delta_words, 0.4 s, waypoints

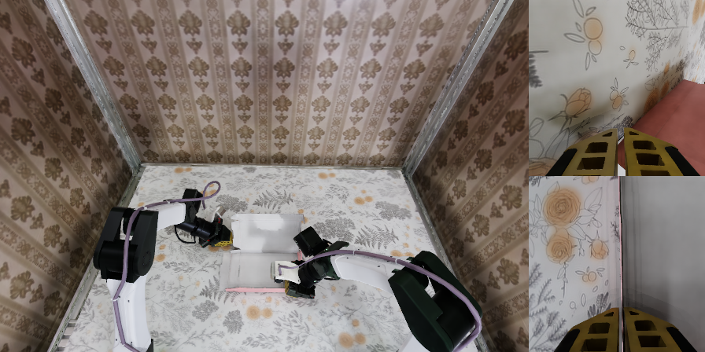R 71 830 303, -50 87 -6, 2 7 100, 1. L -118 832 464, 74 67 -3, 67 -74 0, 0. Camera 856, 0 74 67, 100 0 0

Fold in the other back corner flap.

R right 0 tipaway 0 close 1 L left 1 down 1 near 21 tipaway 0
